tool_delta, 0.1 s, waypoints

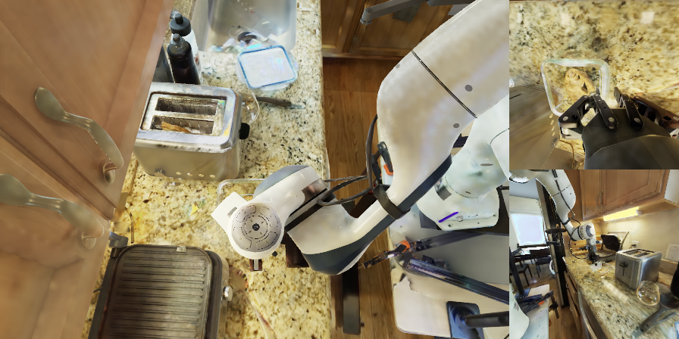R 4 768 208, -1 98 22, 2 22 -98, 38. Camera 828, 0 89 46, 100 0 0

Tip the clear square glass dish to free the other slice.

R500500499501500500501
